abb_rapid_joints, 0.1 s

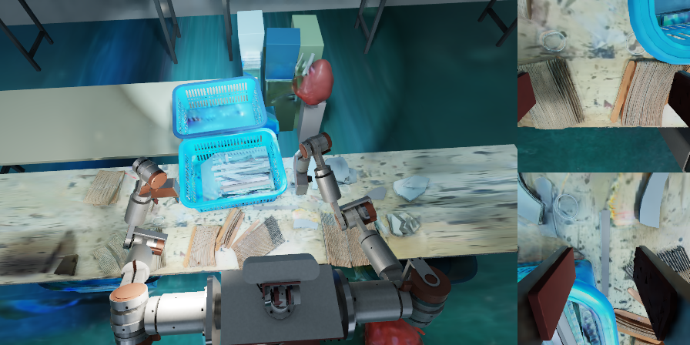R joints 156 -98 -106 -66 15 131 117, 517 -150 228, 0 -1 -100, -100 4 0, 37. L joints -130 -75 113 -114 -41 139 -43, 473 428 261, 2 0 -100, 0 -100 0, 84. Camera -82 42 1402, 51 -1 -86, -6 -100 -2
T_ROB_R: MoveAbsJ [156.4,-98.3,-106.3,-66.2,15.1,131.1,116.6], vmax, fine, tool0;
T_ROB_R: g_MoveTo 36.6;
T_ROB_L: MoveAbsJ [-129.7,-75.5,112.5,-113.6,-40.5,139.4,-43.1], vmax, fine, tool0;
T_ROB_L: g_MoveTo 84.0;

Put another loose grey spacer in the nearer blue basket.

T_ROB_R: MoveAbsJ [155.7,-98.2,-106.9,-65.5,15.0,129.8,116.4], vmax, fine, tool0;
T_ROB_R: g_MoveTo 35.6;
